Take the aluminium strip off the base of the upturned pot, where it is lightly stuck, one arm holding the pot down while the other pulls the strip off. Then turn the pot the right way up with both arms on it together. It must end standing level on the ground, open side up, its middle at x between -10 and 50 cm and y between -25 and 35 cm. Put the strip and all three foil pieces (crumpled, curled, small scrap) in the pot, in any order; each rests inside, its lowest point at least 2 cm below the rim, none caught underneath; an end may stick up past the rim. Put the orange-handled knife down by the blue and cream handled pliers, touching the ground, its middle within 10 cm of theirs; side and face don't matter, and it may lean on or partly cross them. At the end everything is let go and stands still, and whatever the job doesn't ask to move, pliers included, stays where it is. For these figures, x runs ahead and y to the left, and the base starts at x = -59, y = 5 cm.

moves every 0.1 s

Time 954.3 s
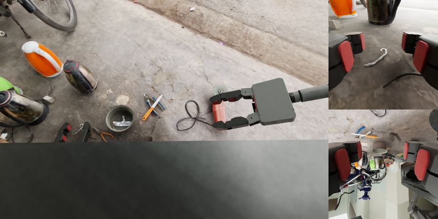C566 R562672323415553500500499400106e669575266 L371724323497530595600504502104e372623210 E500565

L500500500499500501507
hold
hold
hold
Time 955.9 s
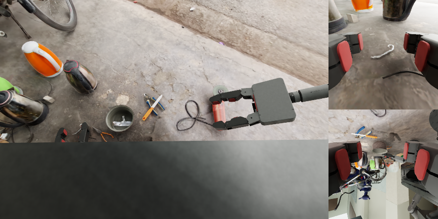C566 R562672323415553500500499400106e669575266 L367724318474535590596505526106e381621198 E500565

L492501491497487500500
L494500493498490500500
L496501493498491500500
L493500492497488500500
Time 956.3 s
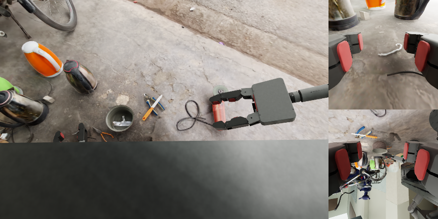C566 R562672323415553500500499400106e669575266 L363724315460538583591507541106e389622196 E500565

L494501493498490499500
L498505497499496499500
L499508500
L499506500
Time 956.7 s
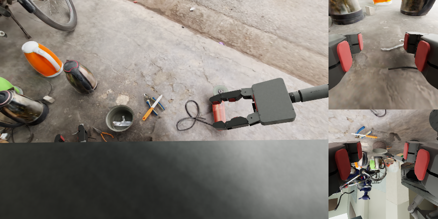C566 R562672323415553500500499400106e669575266 L363727312455541580589508546106e394622196 E500565

L497502502
L494501504
L495501504
L496500504
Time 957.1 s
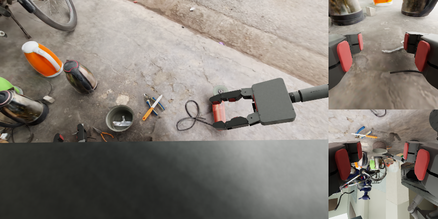C566 R562672323415553500500499400106e669575266 L361727314455540580589507546106e393623197 E500565

L496500504
L496500504
L497500504
L497499503
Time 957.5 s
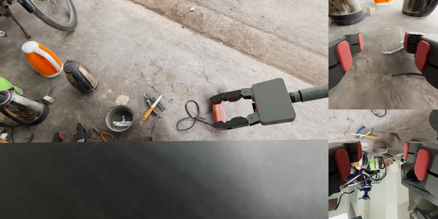C566 R562672323415553500500499400106e669575266 L360728315455540580589507546106e392623198 E500565

L497499503
L497500502
L497500502
L497500503
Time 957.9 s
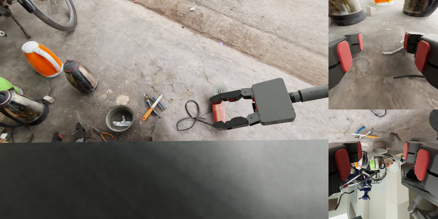C566 R562672323415553500500499400106e669575266 L359728316455540580589507546106e392623198 E500565

L497500502
L497500502
L498500502
L498499502
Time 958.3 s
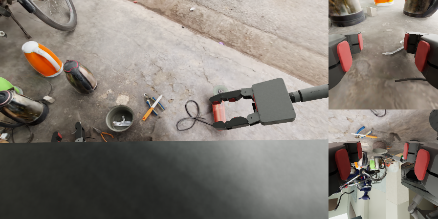C566 R562672323415553500500499400106e669575266 L357728317455540580589507546106e391623198 E500565

L497499502
L496500502
L497500502
L498500501
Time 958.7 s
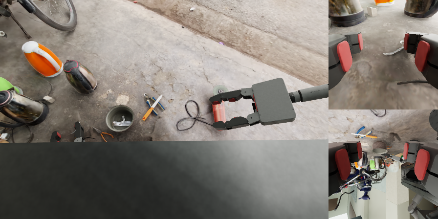C566 R562672323415553500500499400106e669575266 L356728317455540580589507546106e390623199 E500565

hold
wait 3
L503498500
L507496499
L508496505501507500500
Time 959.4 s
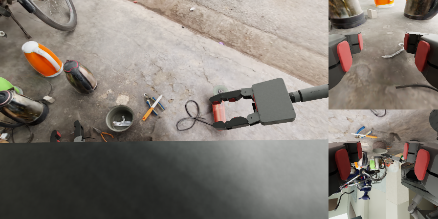C566 R562672323415553500500499400106e669575266 L357726319457539581589507544106e389623199 E500565

L507496511501514500500
L503497507500510501500
L500499507499509501500
L501500512500513500500
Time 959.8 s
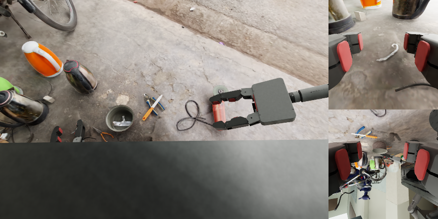C566 R562672323415553500500499400106e669575266 L359725323470539587595507529106e379620199 E500565

L500501514500516500500
L498500515500516500500
L499500509500509500500
L499500510500509501500
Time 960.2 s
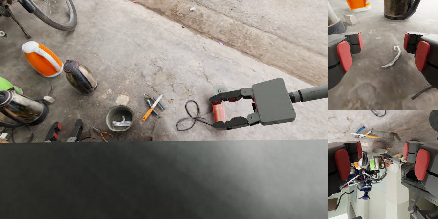C566 R562672323415553500500499400106e669575266 L358726326486540591599507512106e366617204 E500565

L499501512500513500500
L499500509500510500500
L498498510500510501500
L500500513500513500500
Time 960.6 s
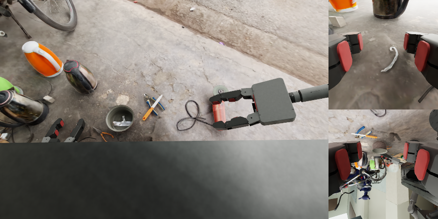C566 R562672323415553500500499400106e669575266 L358727330502540592600507495106e358616211 E500565

L500501509500510500500
L496500505501503501500
L495504501
L493504501
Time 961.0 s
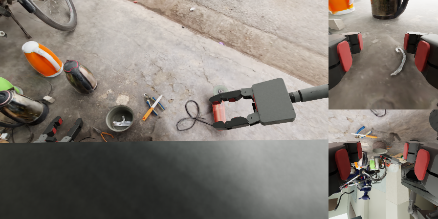C566 R562672323415553500500499400106e669575266 L355728332505540592599508491106e356616217 E500565

L493502500
L491499501500496500500
L490500498500492499500
L492500496500491500500
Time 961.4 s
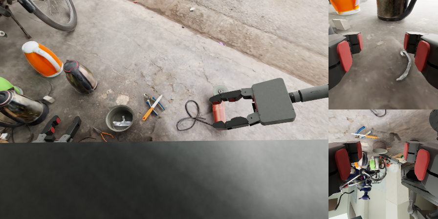C566 R562672323415553500500499400106e669575266 L352727333499539592600507498106e358617216 E500565

L494501495500491500500
L495501495499490500500
L494500496500490500500
L495501494500491499500
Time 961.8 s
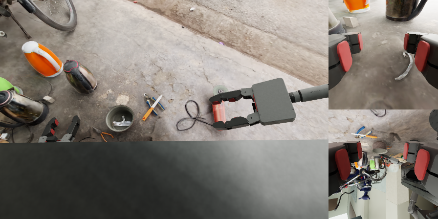C566 R562672323415553500500499400106e669575266 L350727332487539591599507511106e363618210 E500565

L495501495500491499500
L495501495500490500500
L496500495500490500500
L498500496500494500500
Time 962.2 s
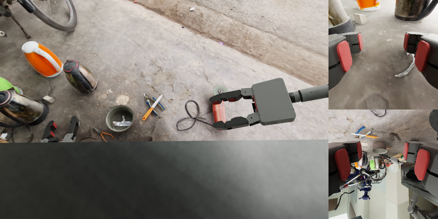C566 R562672323415553500500499400106e669575266 L348727330475539589597507524106e370620207 E500565

L498501496500495500500
L497500497500494500500
L497500497500494499500
L498500497500495500500
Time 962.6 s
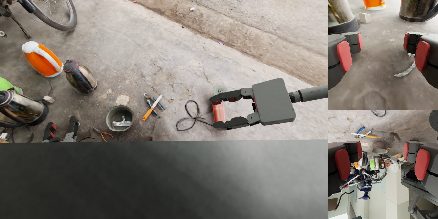C566 R562672323415553500500499400106e669575266 L347727328469539587595507531106e374622205 E500565

L498500497499495500500
L499500497500494500500
L498500497500495500500
L499501497500496500500
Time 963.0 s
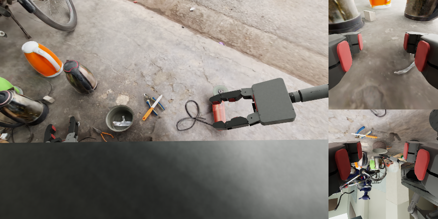C566 R562672323415553500500499400106e669575266 L346728327462539584592507538106e379623204 E500565

L498500497500495500500
L498499497500495500500
L499500497500496499500
L499500497500495500500
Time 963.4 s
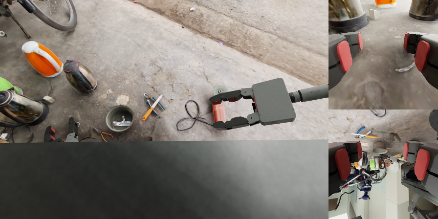C566 R562672323415553500500499400106e669575266 L345728325458540581590507543106e382623203 E500565

L498500497500495500500
L499500497500495500500
L499500498500495500500
hold
